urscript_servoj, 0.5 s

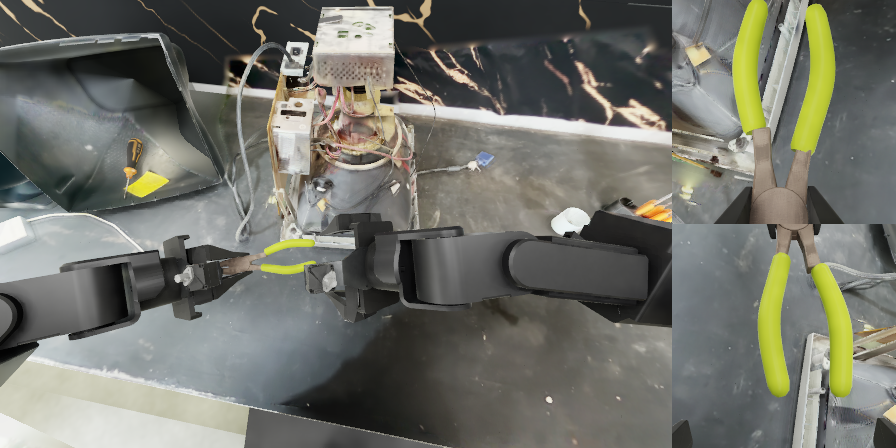R joints -41 31 78 -129 -22 12 59, 365 34 176, 29 66 -69, 88 9 46, 81. L joints -13 -49 -8 128 16 -44 -26, 370 167 157, 44 -68 -59, -88 -19 -44, 24. Torso joints 60. Base. Camera 220 27 540, 50 0 -87, 0 -100 0
servoj([-0.7205, 0.5464, 1.3626, -2.2509, -0.3872, 0.2103, 1.0294]) # right
rq_move(49) # right
servoj([-0.2214, -0.8595, -0.1396, 2.2326, 0.2785, -0.7612, -0.4524]) # left
rq_move(195) # left
set_torso([0.060])
set_base([0.000, 0.000, 0.0000])

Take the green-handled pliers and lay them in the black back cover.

servoj([-0.7254, 0.5667, 1.3552, -2.2796, -0.4051, 0.2084, 1.0410]) # right
rq_move(47) # right
servoj([-0.4588, -0.9068, 0.0832, 2.1494, 0.3056, -0.6521, -0.3272]) # left
rq_move(255) # left
set_base([0.000, 0.000, -0.0004])
